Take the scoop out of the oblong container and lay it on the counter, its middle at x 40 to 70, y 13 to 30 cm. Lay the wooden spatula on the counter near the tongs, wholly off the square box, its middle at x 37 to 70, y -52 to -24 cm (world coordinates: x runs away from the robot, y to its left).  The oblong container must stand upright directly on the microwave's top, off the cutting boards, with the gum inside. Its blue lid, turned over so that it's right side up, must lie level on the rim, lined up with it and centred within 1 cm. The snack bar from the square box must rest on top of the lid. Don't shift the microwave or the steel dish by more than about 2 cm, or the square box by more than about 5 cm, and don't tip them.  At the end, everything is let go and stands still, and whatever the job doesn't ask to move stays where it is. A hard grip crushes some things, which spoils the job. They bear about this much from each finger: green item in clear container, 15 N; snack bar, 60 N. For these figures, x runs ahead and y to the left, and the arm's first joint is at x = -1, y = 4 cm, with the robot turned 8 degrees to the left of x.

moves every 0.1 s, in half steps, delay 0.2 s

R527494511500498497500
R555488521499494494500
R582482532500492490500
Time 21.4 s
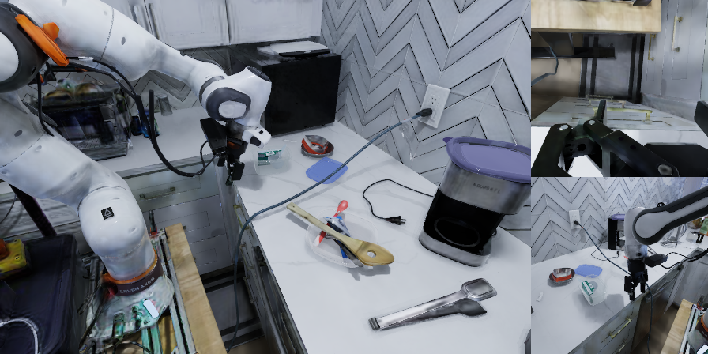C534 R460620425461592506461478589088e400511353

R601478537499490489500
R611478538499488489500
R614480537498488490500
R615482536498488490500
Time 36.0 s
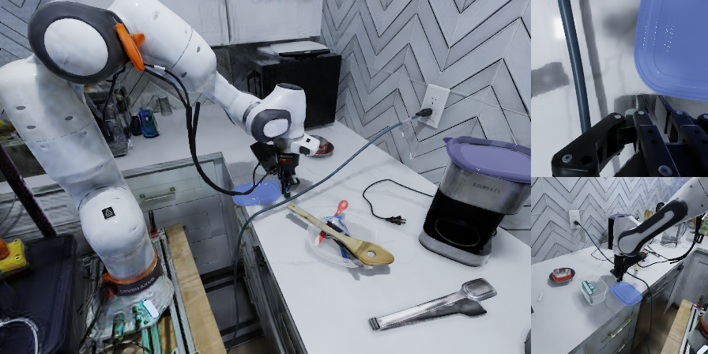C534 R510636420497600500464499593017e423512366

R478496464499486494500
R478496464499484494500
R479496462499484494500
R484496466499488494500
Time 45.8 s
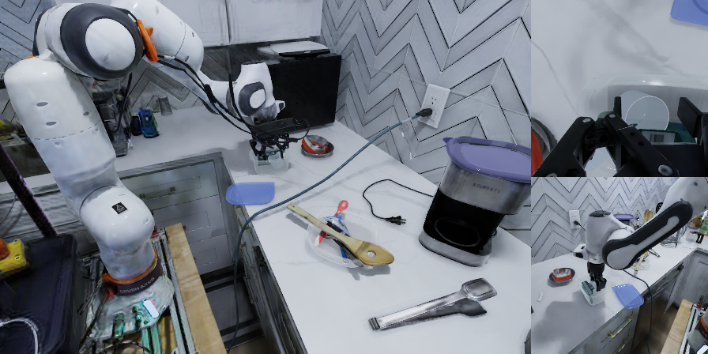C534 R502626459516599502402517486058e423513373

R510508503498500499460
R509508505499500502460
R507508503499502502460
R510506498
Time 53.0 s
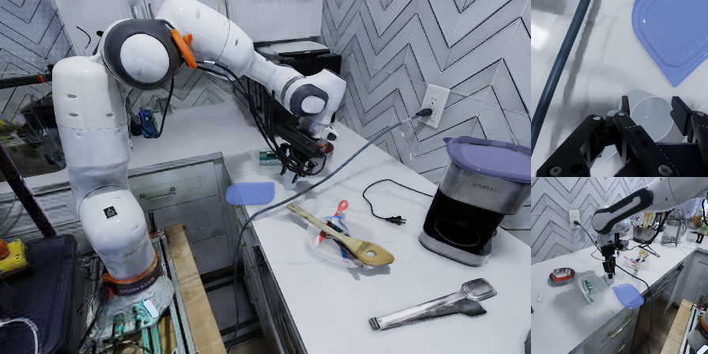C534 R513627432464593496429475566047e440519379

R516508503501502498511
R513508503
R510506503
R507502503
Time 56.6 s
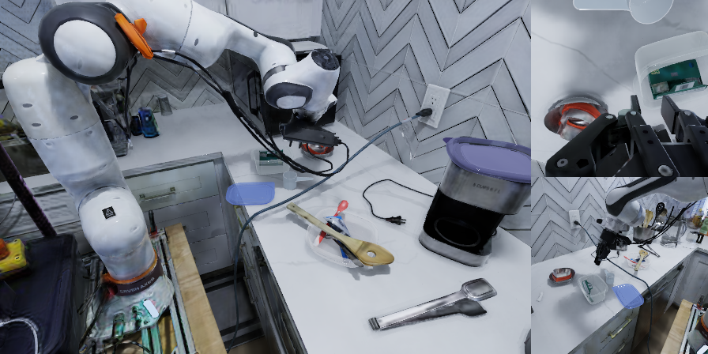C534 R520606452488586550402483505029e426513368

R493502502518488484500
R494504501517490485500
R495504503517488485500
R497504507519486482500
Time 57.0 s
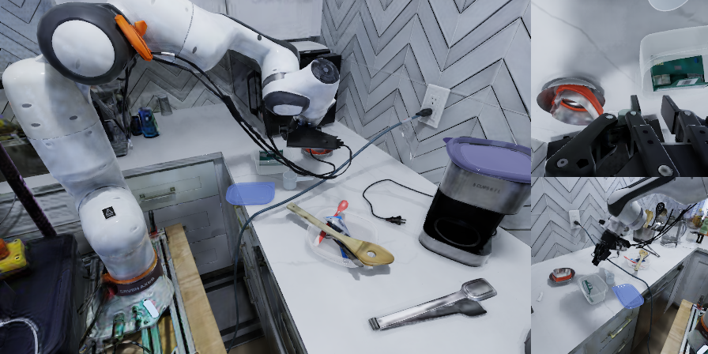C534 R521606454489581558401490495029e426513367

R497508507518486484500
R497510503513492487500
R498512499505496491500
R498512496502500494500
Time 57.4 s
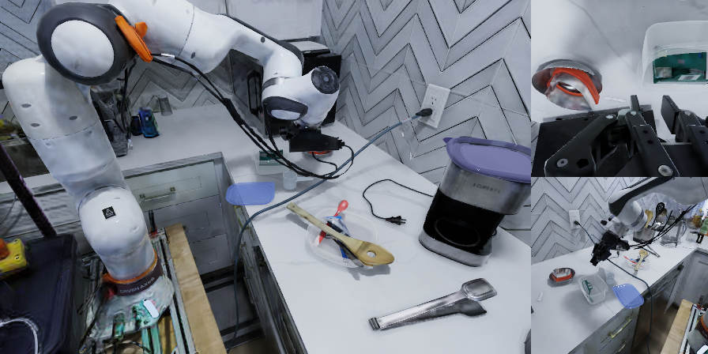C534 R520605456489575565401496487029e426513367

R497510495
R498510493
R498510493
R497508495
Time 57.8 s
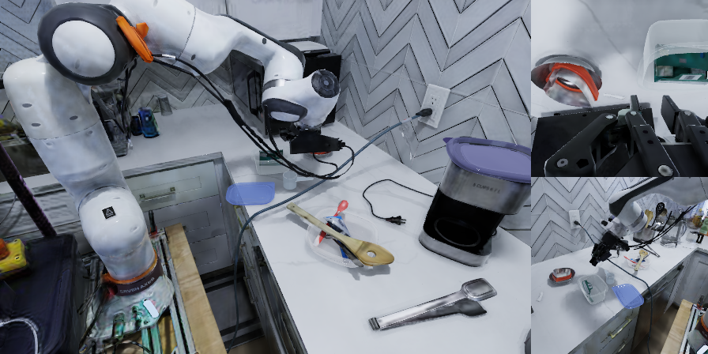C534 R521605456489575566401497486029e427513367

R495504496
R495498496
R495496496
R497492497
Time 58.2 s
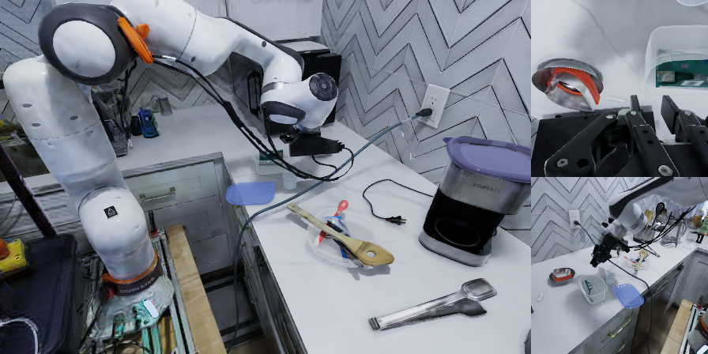C534 R521607456490575565401499487029e426513367

R497492497
R498494499
hold
hold
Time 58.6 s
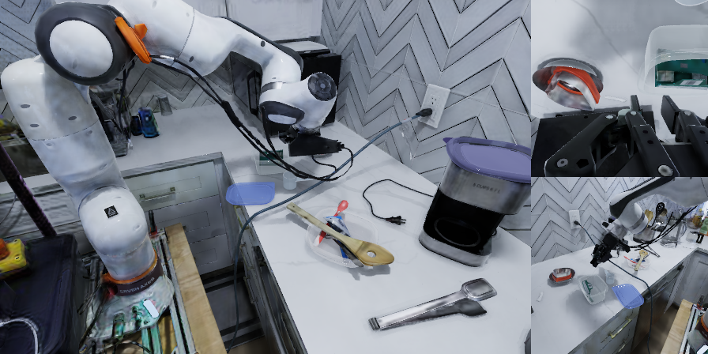C534 R520606456491575566401499487029e426513367

hold
hold
R500528516
R499552533500498500500
R501574544
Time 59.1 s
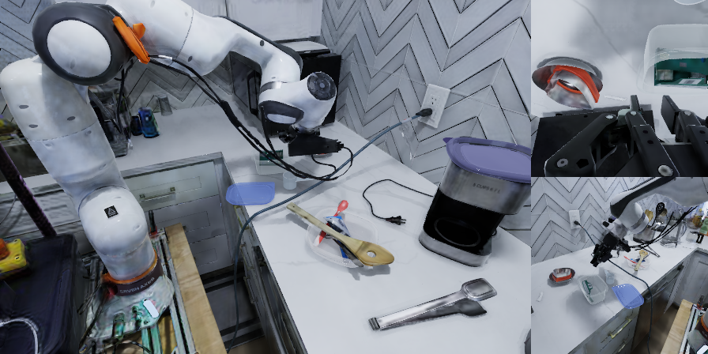C534 R520606456491575566401499487029e426513367

R503586554
R507580549
R509566540
R512548533
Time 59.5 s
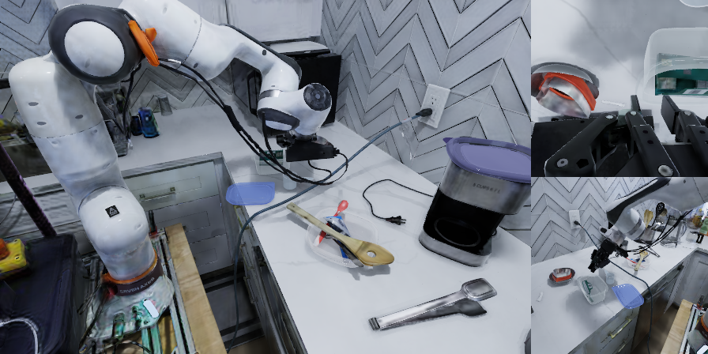C534 R518615461490574566401499487029e429514370

R515534530
R516520525
R517514524
R518508519498498499471
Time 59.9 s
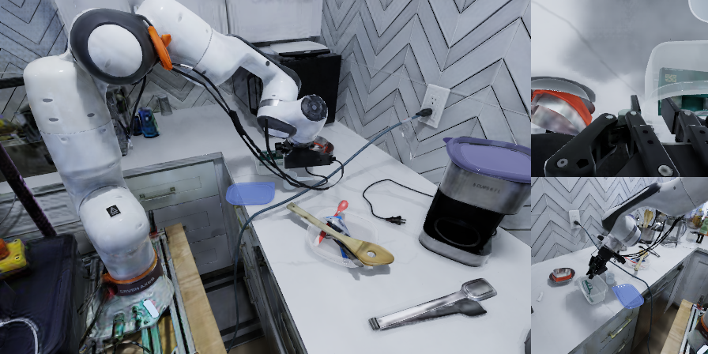C534 R517621463490575566401498487029e431515374

R516506518498498499471
R516506518498498499474
R516508515498498499484
R513510513498498499492
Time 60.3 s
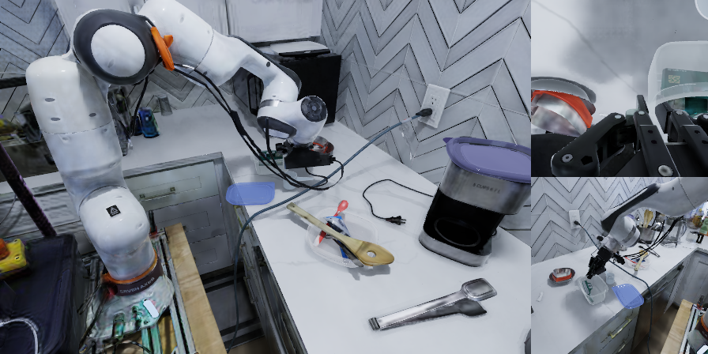C534 R518621464490575566401499487008e432515374

R511510509498498499493
R506498502499498502493
R504484498
R502462491
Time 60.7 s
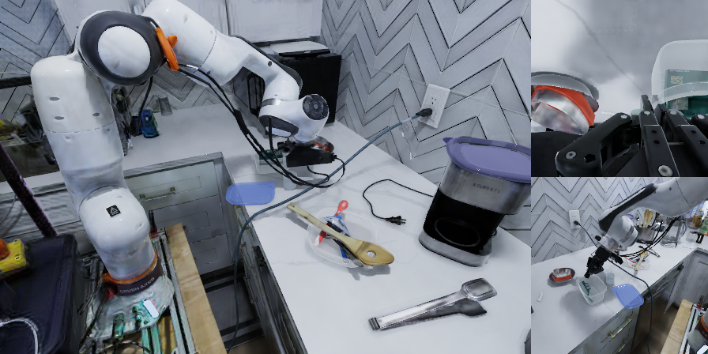C534 R519621466490575566401500486008e433516376

R498440486
R495416481
R490398477
R484384472
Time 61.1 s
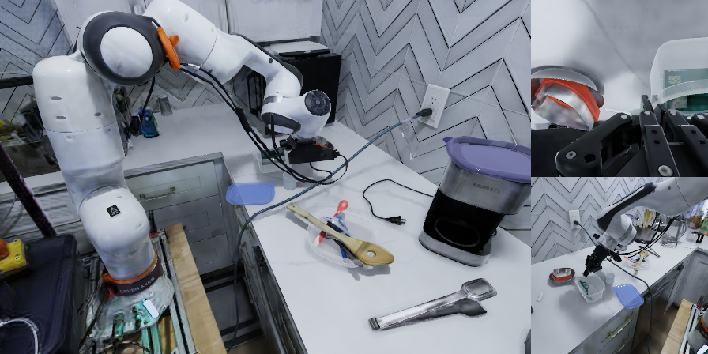C534 R522618467491575565401501485007e433516375

R481380469
R478408470
R479440472
R477468474
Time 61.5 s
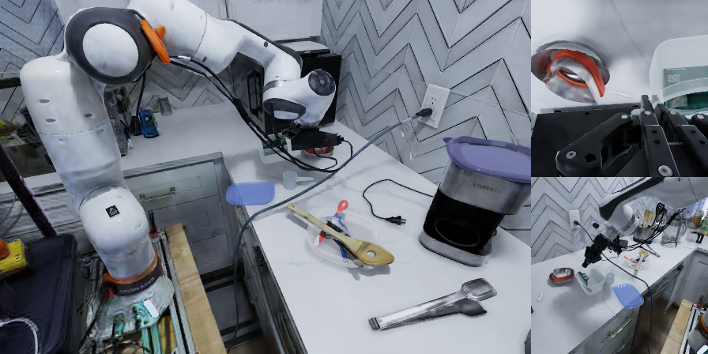C534 R523604466491575566401502485007e430514372

R478482477498500506493
R479486478498500506493
R478486480498500506493
R479486481
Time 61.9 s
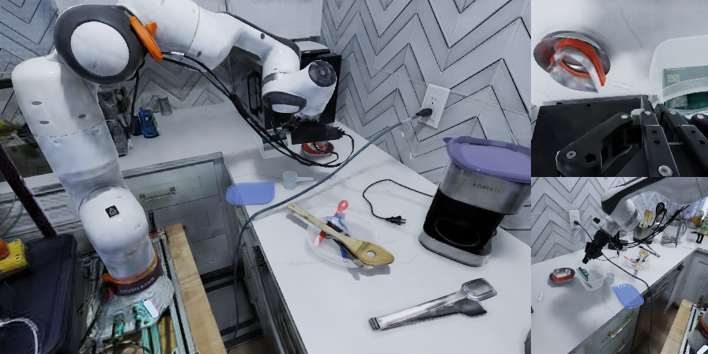C534 R522602466491575566401501486007e428513370

R484486485
R486490489
R491496492
R494502498
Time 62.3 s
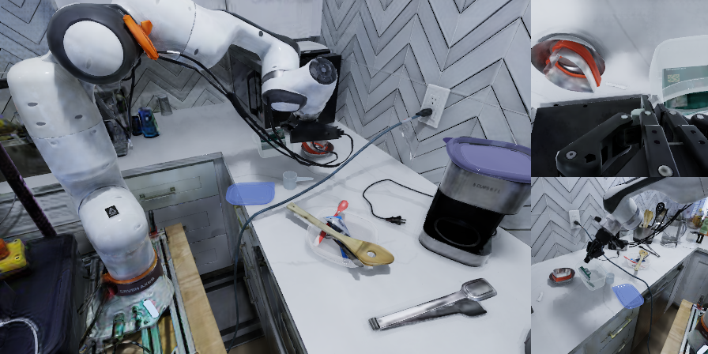C534 R520600463490575565401499486007e427513369

R500504500
R503506503
R505504504
R505502504
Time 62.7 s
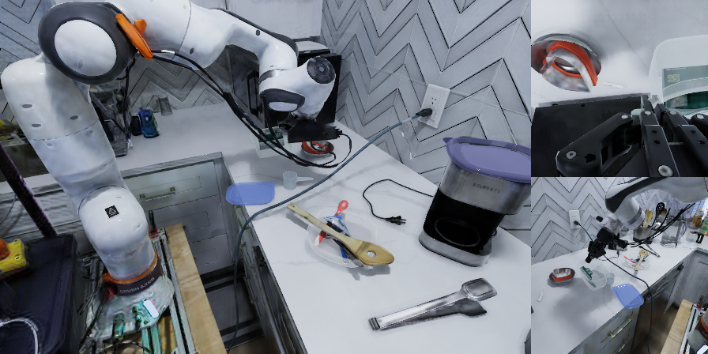C534 R519600463489575565401499486007e426513368

R506502505
R506502505
R506502505
R506502505
R506502505
R506502505
R506502505
R506502505
R506500505
R505498504
R503498503
hold
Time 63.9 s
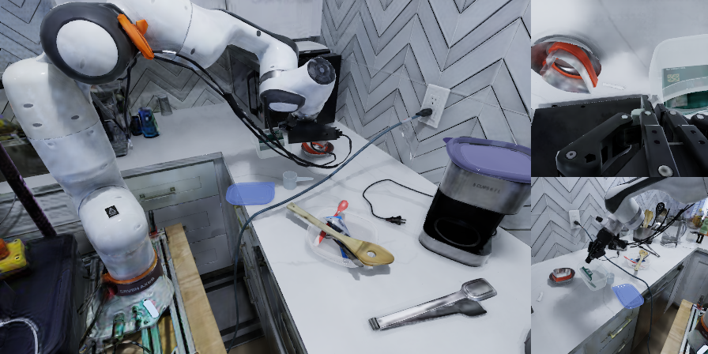C534 R520600463489575565401498486007e426513368

hold
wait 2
R500476500502516501493
R501450498503532503493
R497426497503546505493
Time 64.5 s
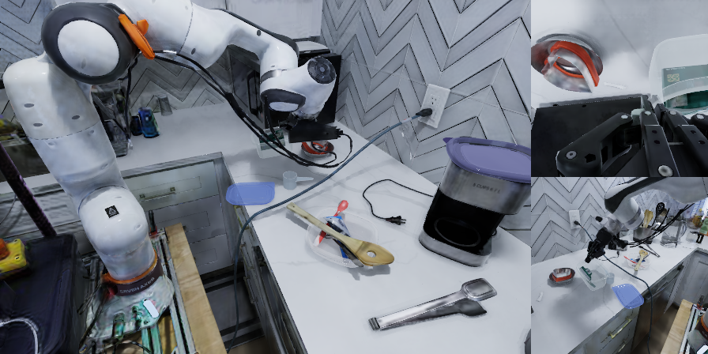C534 R521600463491575565401499487007e425513368

R488408493505554507493
R478404485505556507493
R472406477504556508493
R472412475504558508493
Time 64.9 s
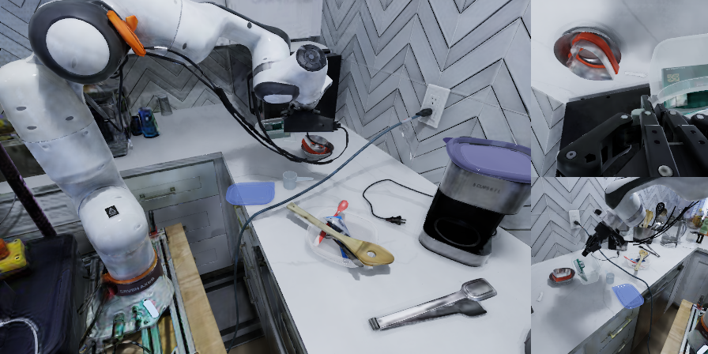C534 R524589465506574567401499510007e421512365

R473418473504558511493
R477420474504558511493
R482422475502558510493
R484422482504558508493
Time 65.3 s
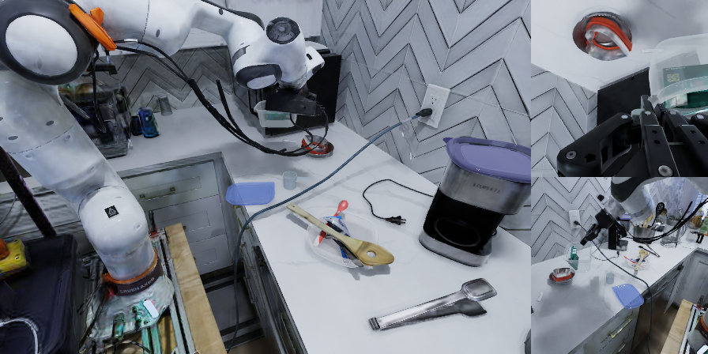C534 R523574466522573565407495537007e412511360

R483420489504560508493
R482418501504560508493
R482414509504560508493
R485408522504560508493
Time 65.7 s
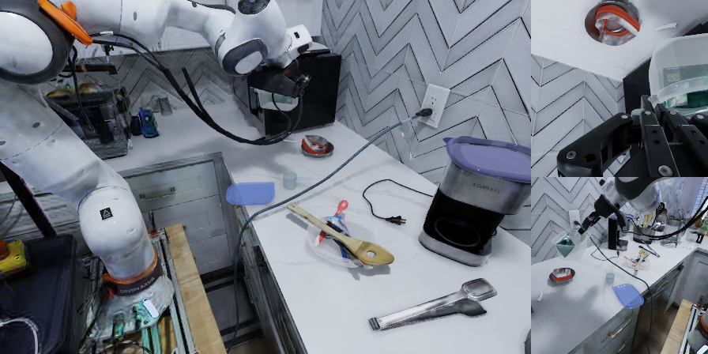C534 R522561467537572558421492561007e404511359

R489404532504560508493
R489404540502560510493
R491404544501560511493
R490414554501556511493
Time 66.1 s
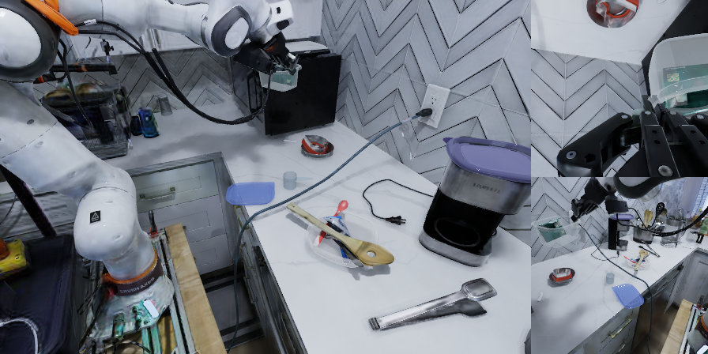C534 R518547474551571549440488579007e399511364

R494422565500550510493
R499444574501538508493
R504460581501530508493
R509474569502522510493
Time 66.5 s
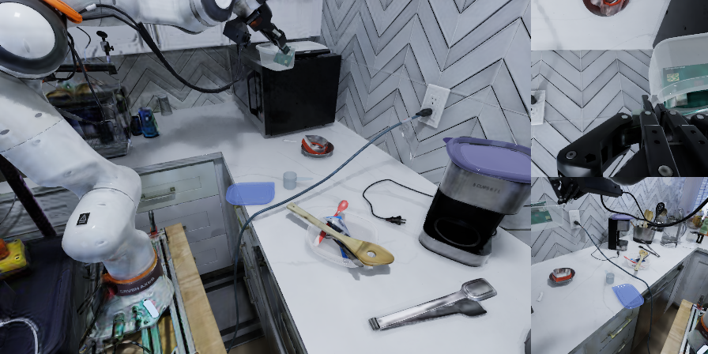C534 R514534485559572536460487591007e400512371

R509486572502516510493
R505492576501510508493
R501496578502508507494
R499500584502506507494
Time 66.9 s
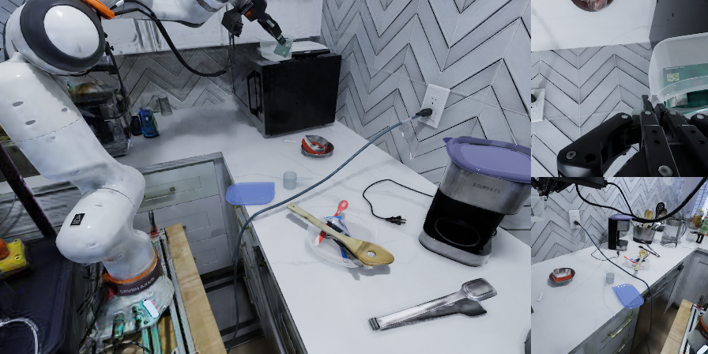C534 R512531496561572532467487593007e411513376

R497500587501506508494
R494504587501504508494
R490510595501502511494
R492514593501502511494
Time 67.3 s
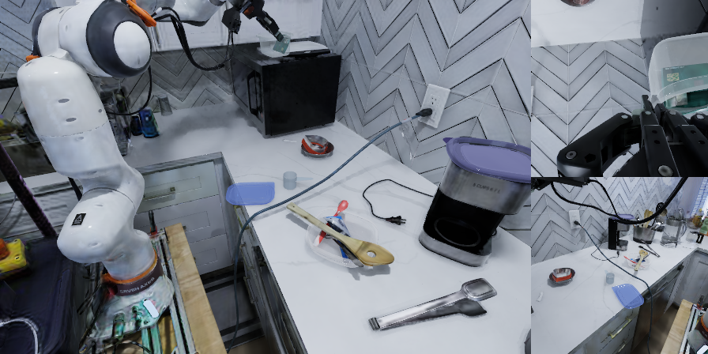C534 R510530509563571531468487594007e425516381

R491516585500504510494
R495514563498504509494
R496522546498504506494
R496526533498504506494
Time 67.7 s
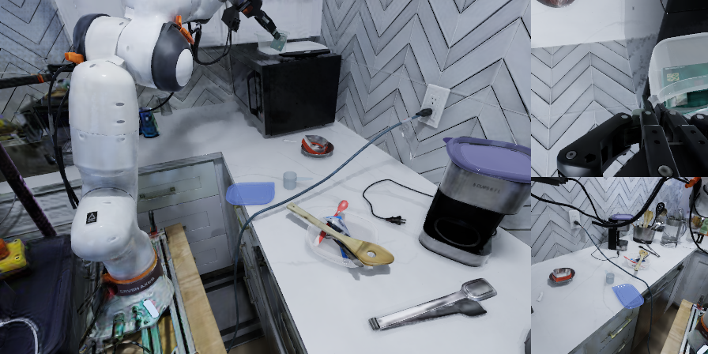C534 R509531521561572533468485593007e437522389

R497526523497506503494
R495522516496506502494
R495520509497506500494
R495520503497504500494
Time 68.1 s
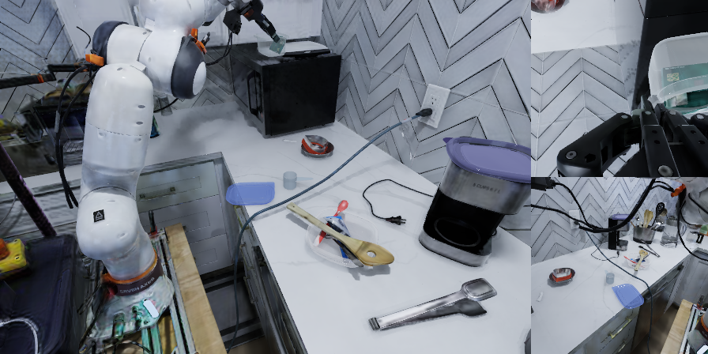C534 R509534527559573533468484593007e440525394

R497522497496504499494
R497522495496504499494
R495526496496504499494
R495524496497504497494
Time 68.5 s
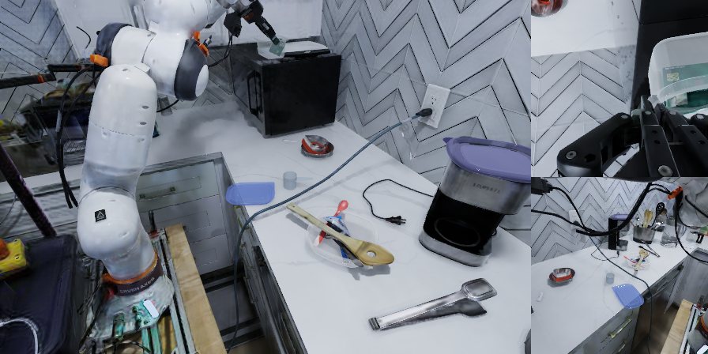C534 R508536528559574533468483593007e441526395

R497520495497504497494
R497516495
R497512495497504497520
R497510495498504496520
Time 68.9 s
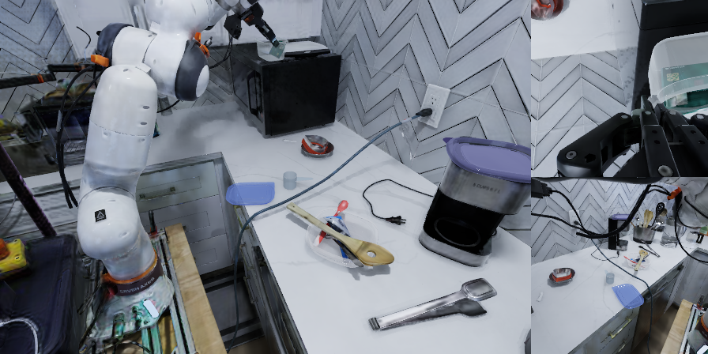C534 R508538528558574533468484594007e441527395

R497510495498504496519
R497508495498504496509
R498504493
R496498492
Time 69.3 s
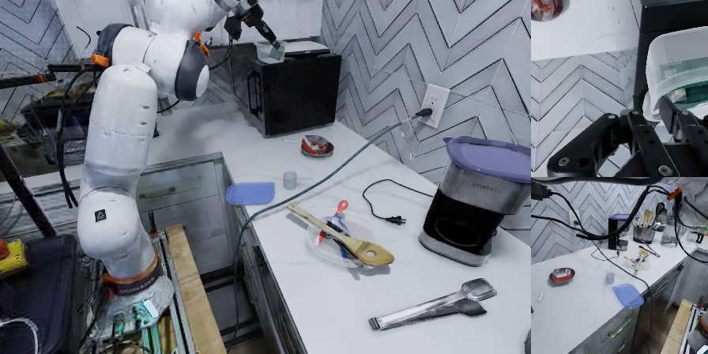C534 R508540528559574532469484594027e441526395

R498496493
R498494493
R500498497
hold
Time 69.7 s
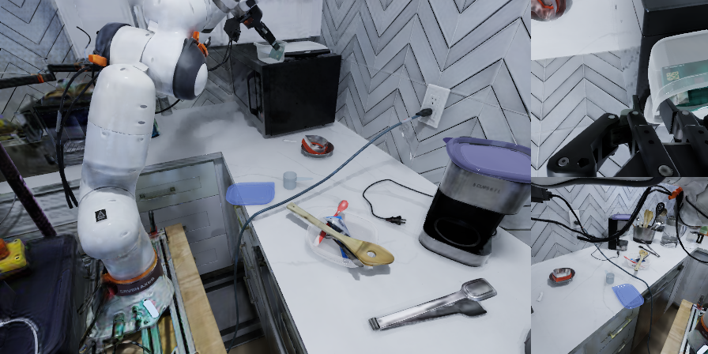C534 R508539527560574531470485594026e440526395

hold
hold
hold
hold
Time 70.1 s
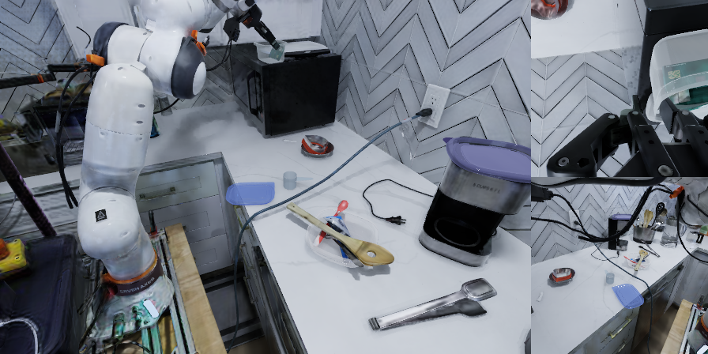C534 R508539527561573530470486594026e439525395

hold
R481478492
R461454481
R442444464496498499500
R427444447491498498500
R431478424478496495509
R442516407468496489509
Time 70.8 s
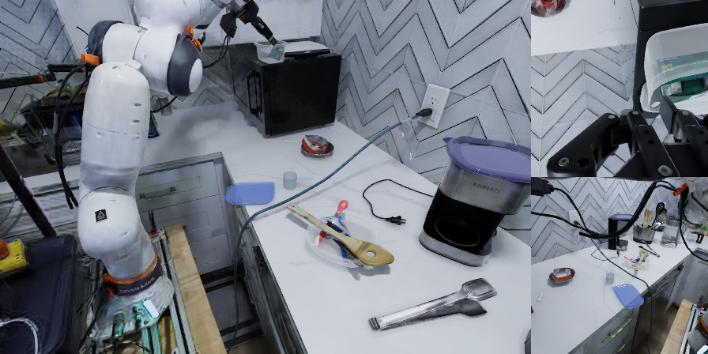C534 R503533526561572532469484594026e436523392

R453544398462496487507
R470568404457498486500
R479582411456498488500
R486588419456500488500
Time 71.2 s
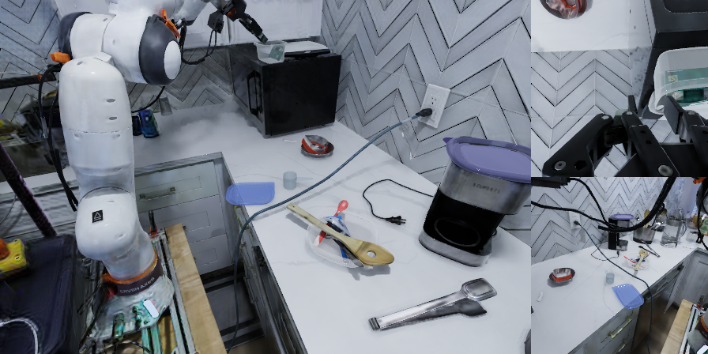C534 R495535516565572524467498595035e428518386

R490566438468500492500
R495562442468500492500
R500560443465500490500
R499568440460502489500
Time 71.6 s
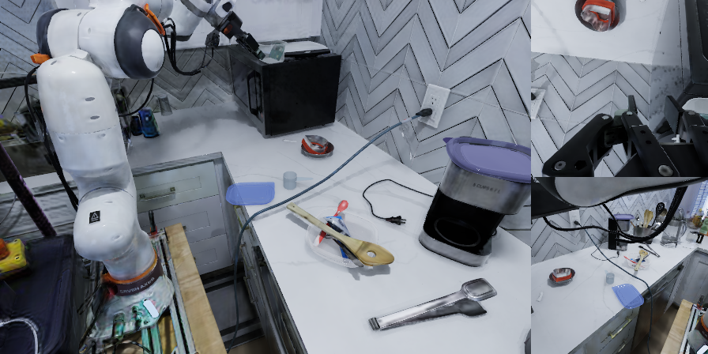C534 R494547508568573512468514594035e423516383

R499550453468500489500
R494554457466500491500
R492556455466500491500
R489568453462500490500
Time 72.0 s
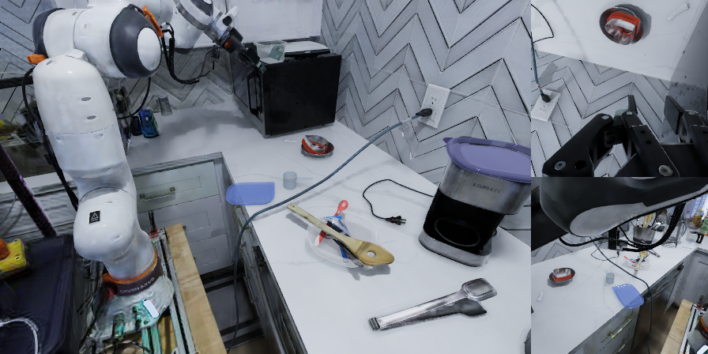C534 R495558501571571500471529591035e422515383

R491552467469498493500
R489556466468498492500
R488560464468498492500
R487570459463498491500
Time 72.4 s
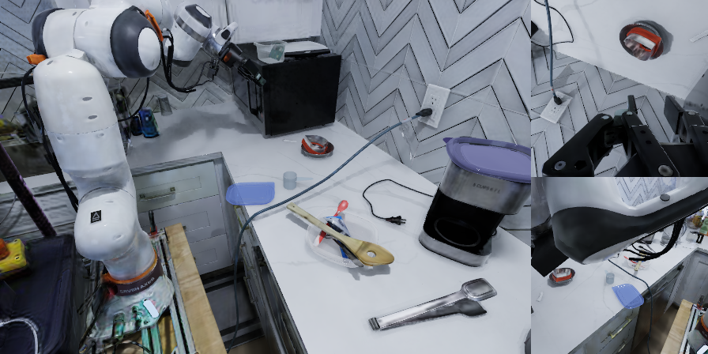C534 R494567494574567490473543586035e422515383

R480574455462496490500
R475576454463494488500
R472570455463494488500
R466566450466494485500
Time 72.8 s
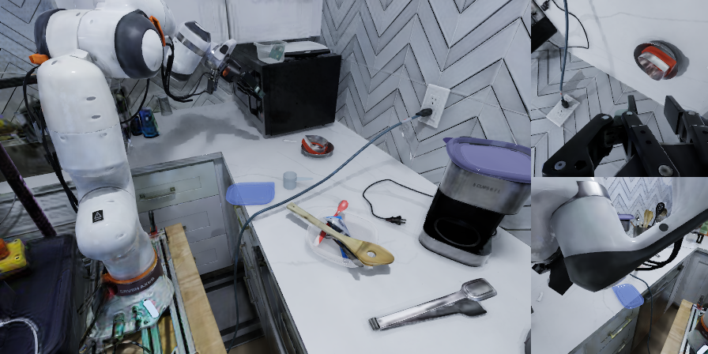C534 R493579487576561479474558577035e423516384

R462562449466494485500
R459560449468492485500
R455554448470490483500
R450550447470488483500
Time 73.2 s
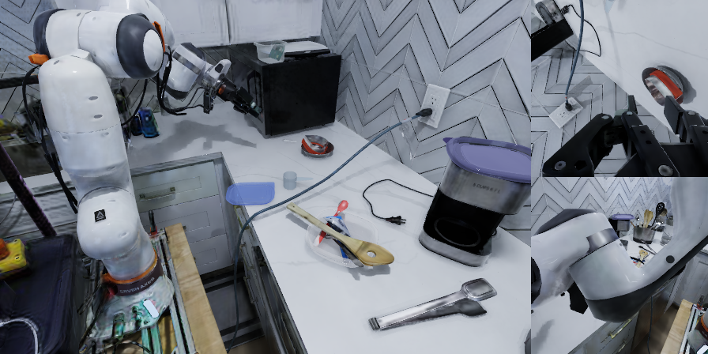C534 R488591479580553472476572566035e422516385

R447544445469488481500
R441538442472486480500
R435532443474484479500
R434526442474482479500
